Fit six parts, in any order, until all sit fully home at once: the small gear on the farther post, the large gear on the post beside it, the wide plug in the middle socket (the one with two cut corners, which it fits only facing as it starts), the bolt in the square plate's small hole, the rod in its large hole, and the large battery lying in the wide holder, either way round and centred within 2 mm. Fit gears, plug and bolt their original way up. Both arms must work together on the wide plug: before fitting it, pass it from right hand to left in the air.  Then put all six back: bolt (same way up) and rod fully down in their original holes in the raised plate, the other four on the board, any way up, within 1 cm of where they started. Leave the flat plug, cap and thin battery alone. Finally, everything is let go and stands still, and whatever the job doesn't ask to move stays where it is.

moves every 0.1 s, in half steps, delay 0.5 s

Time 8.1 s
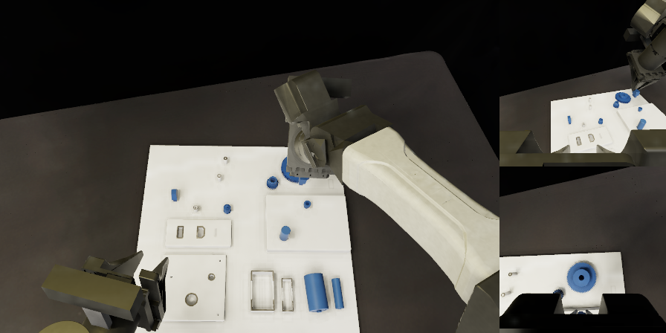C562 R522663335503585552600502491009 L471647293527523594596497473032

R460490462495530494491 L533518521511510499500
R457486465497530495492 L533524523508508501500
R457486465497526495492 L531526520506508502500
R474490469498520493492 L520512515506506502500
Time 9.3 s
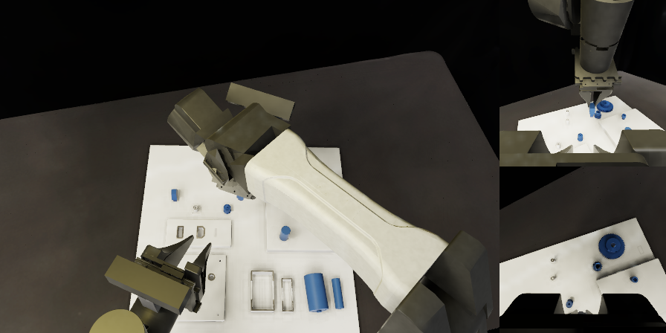C562 R499659326517586548593501464009 L484654302539511591592498461027

R492492485499508496492 L510514509
R498494487500506494492 L508514507
R502496486500506494492 L507512504
R503494490500504494492 L506514502
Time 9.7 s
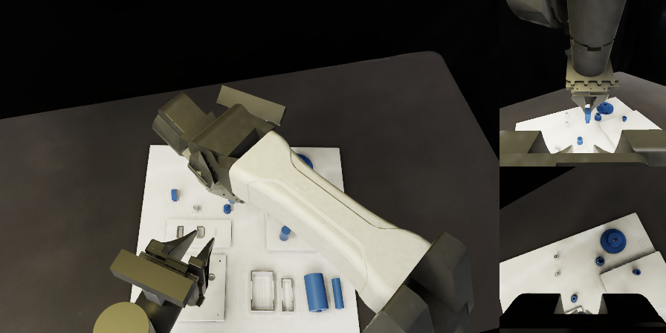C562 R496659325518586547593501462009 L485655304540510591592498460027

R502494492499504496492 L506516502
R501494492 L506516502
R501496492 L504514501
R502498494 L502506501
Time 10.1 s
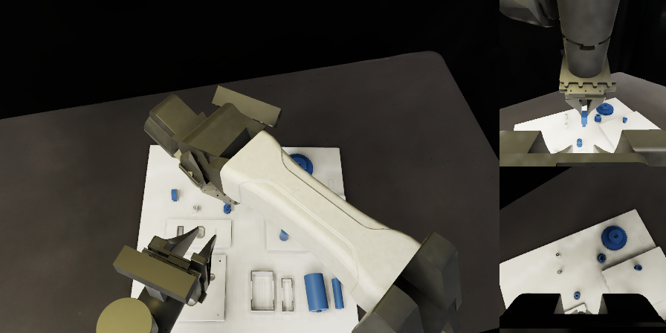C562 R495659324520586546592501460009 L485654305540510591592498460027

hold
hold
hold
hold
